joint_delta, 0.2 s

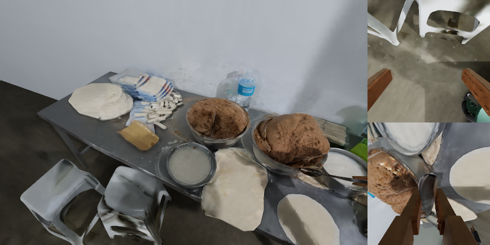R joints 153 -81 107 114 24 -119 -84, 527 -543 181, 54 23 -81, -84 21 -50, 11. L joints -83 -90 105 -102 18 46 -21, 369 419 -216, 39 0 -92, 0 -100 0, 72. Base. Camera 268 -1 690, 72 0 -70, 0 -100 0

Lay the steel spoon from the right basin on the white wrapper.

R451489510520527495563489 B500500500
